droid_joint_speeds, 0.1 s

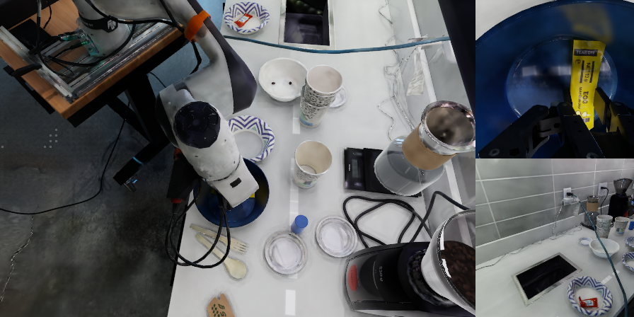R joints -13 47 -2 -75 12 123 -53, 735 -154 19, 6 15 -99, -56 83 9, 30. Camera 924 -353 723, -31 34 -89, 75 66 0

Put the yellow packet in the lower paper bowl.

[-0.01, 0.00, 0.01, -0.01, 0.00, 0.02, -0.05, 0.90]
